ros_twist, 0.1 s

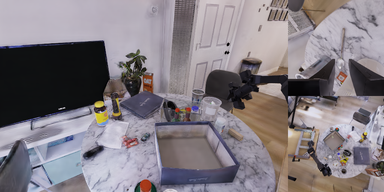R 415 -395 128, 54 -20 -82, -55 66 -52, 19. Camera 181 588 599, 66 -59 -46, -67 -74 -1

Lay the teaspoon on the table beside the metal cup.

finished: true
